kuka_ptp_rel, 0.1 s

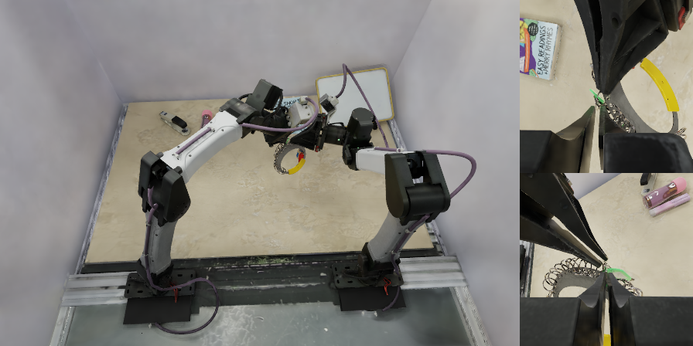R joints 4 101 50 46 -69 19, 382 -113 200, 29 96 -3, 88 -28 -39, 2. L joints -42 119 115 -43 18 32, 380 -80 203, 27 -65 -71, -96 -21 -17, 5. Camera -149 13 879, 52 -2 -86, -4 -100 -1

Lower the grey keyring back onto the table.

R: PTP_REL {A1 0.00, A2 0.02, A3 0.00, A4 0.00, A5 -0.07, A6 0.02}
R: GRIP(0.0)
L: PTP_REL {A1 0.38, A2 -0.57, A3 -1.23, A4 1.06, A5 1.27, A6 1.25}
L: GRIP(2.0)
